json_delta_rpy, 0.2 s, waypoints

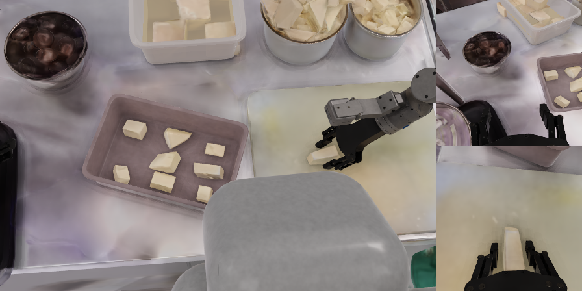R 375 -159 46, -12 63 -77, 98 18 -1, 40. L 360 439 233, 76 -31 -57, -37 -93 1, 72. Camera -32 81 1051, 40 -2 -92, -6 -100 0

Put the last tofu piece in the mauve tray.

{"right": {"position": {"x": -0.3, "y": 0.7, "z": -1.6}, "rotation": {"roll": 0.0, "pitch": 0.2, "yaw": 0.0}, "grip": 0.44}}
